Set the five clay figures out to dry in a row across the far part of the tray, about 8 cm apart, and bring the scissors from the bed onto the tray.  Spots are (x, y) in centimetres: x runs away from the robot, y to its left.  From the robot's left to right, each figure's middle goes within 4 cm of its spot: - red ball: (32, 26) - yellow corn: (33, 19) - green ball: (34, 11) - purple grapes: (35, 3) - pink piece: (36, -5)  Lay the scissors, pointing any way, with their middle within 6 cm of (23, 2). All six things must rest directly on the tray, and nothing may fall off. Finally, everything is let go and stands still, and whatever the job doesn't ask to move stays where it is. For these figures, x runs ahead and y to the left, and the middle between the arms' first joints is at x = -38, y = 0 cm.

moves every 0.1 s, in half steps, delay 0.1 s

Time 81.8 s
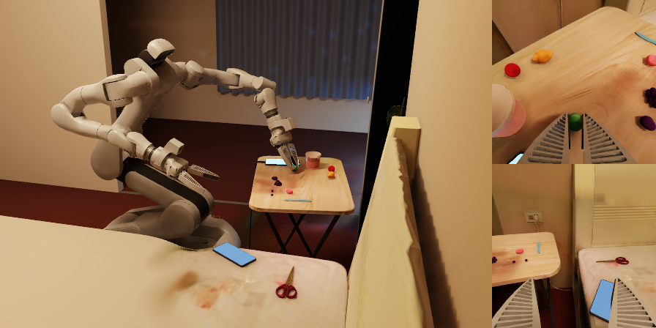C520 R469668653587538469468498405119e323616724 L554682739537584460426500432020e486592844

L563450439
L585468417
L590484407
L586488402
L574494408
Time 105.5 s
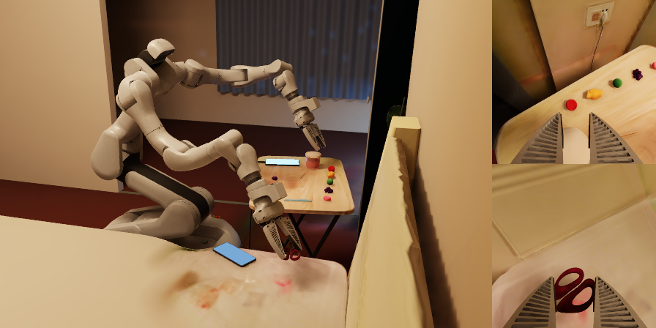C520 R536691571544575451427499432062e445639669 L583663750546581464438501422042e489587841

R509484525502494499490
R508478523500494500490
R498478518499494503490e464512447
R493474517499492503490e467508448
R497470520499492503490
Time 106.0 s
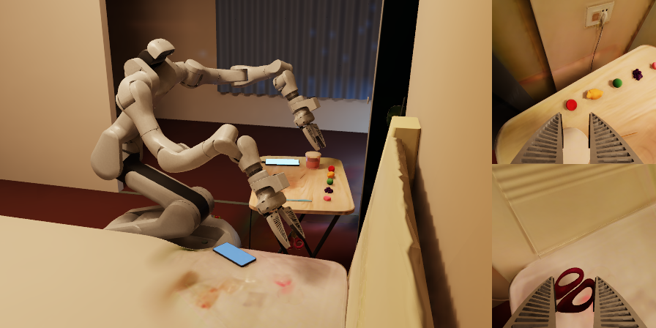C520 R540685580548576456431501427062e441640663 L583663751546581464438501422042e489587841

R506458542498484501490
R514448563498478501490
R513452580496472501490
R522456598497466499490
R526472610497464499490
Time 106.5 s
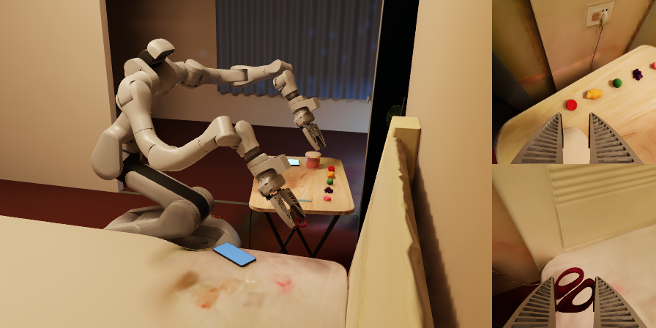C520 R544675598556576466448501415062e435640652 L583663750546581464438501422042e489587841

R525488614498462501490
R528498622500460500490e481490471
R530494621500462500490
R532490620499464498490
R535490628499464498490e507482483
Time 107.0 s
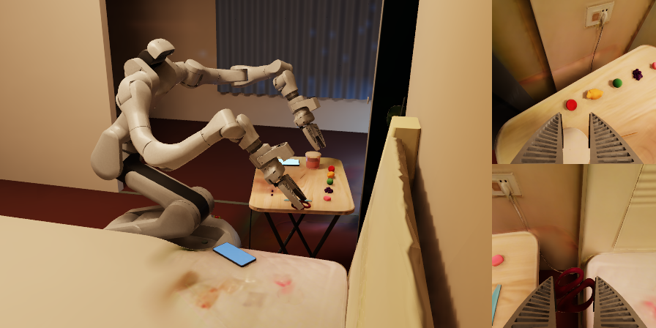C520 R551674630563576487480500402062e431639647 L583663751546581464438501422042e489587841

R533492622499468498490e512478485
R538482618501472496490
R538484620499476498490
R540486624501480497490
R536496613501488497490e532492525
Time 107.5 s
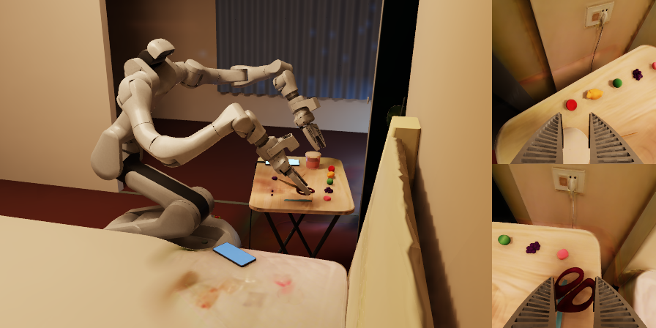C520 R558675663564577504507499400062e435637648 L583663751546581464438501422042e489587841

R530506604e526496525
R527512577
R523526566
R514536540
R506544523e490502491
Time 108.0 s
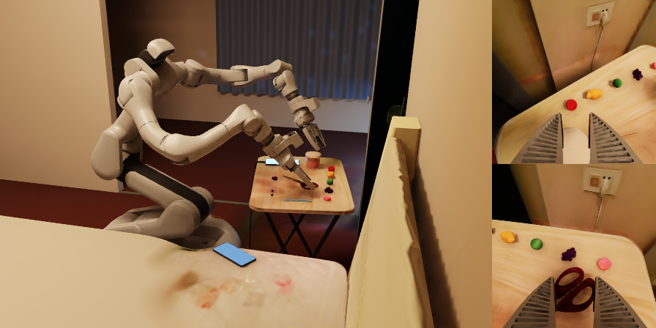C520 R565679683565576506510499401062e440638655 L583663751546581464438501422042e489587841

R501538508e488498479
R506516492
R505504496
R503500497
hold
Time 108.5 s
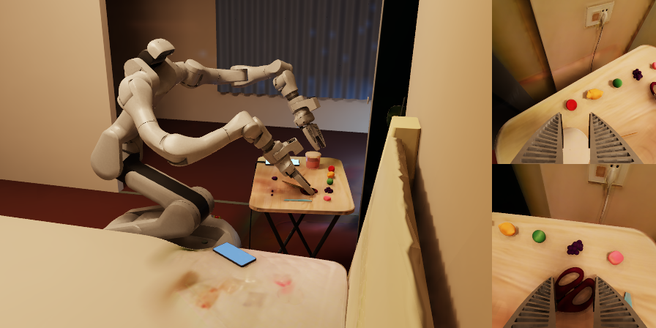C520 R565686686565576507511500401062e438638654 L583663751546581464438501422042e489587841

hold
R501498497500500500521
R501498497500500500521
R497482499500500500516
R493466498
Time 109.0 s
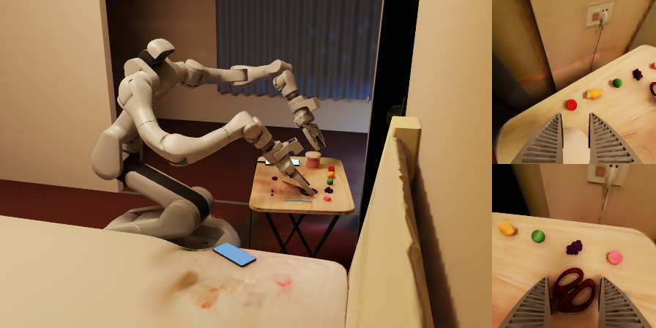C520 R565686685565576506510500401080e438638653 L583663751546581464438501422042e489587841

R466438499501500496500e482490466
R440420498501500491500e460494446
R421426486500500487500
R404448485500500489500
R419480493
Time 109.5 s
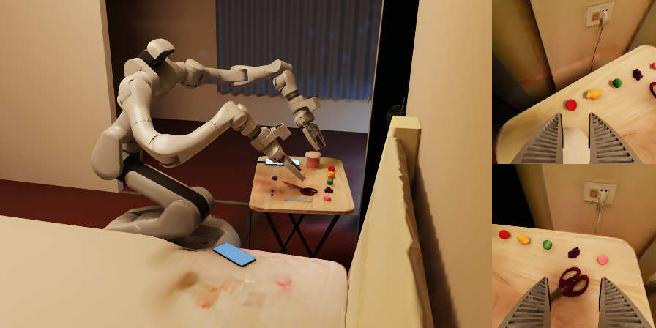C520 R552668684570571507510500400081e431637644 L583663751546581464438501422042e489587841

R444496497499500498500e451482452
R472498499e472480463
R492494494
R498494501
R499496504
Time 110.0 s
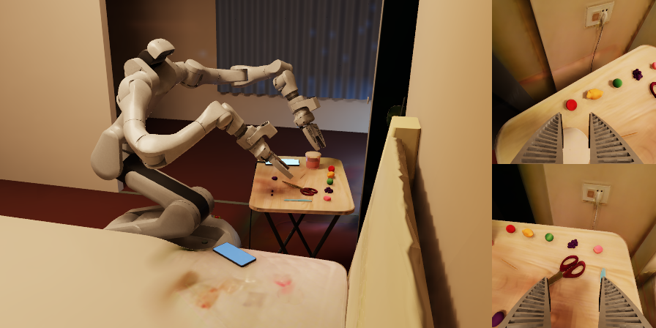C520 R543667683571570506509499400081e421636637 L583663751546581464438501422042e489587841

R499498504
hold
hold
hold
hold
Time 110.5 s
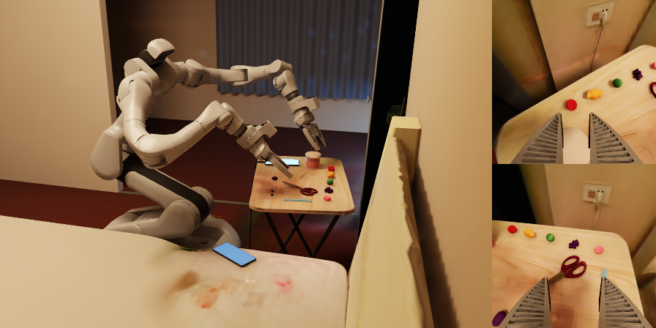C520 R543667683571570507510500400081e421636637 L583663751546581464438501422042e489587841

hold
hold
hold
hold
hold
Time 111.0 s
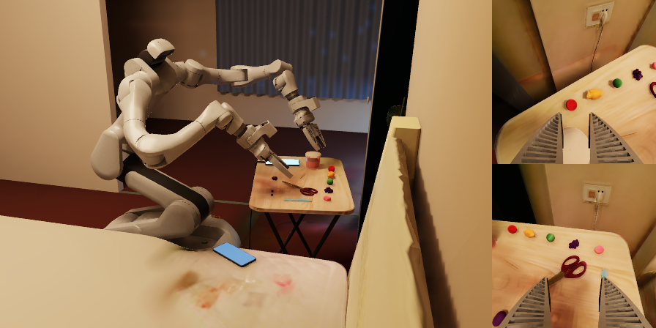C520 R543667683571570507510500400081e421636637 L583663751546581464438501422042e489587841

hold
hold
hold
hold
hold
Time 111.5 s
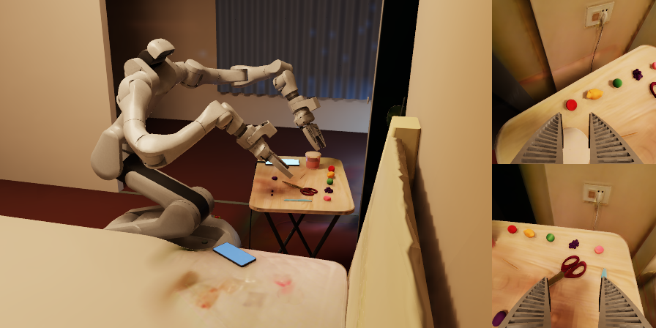C520 R543667683571570507510500400081e421636637 L583663751546581464438501422042e489587841

done
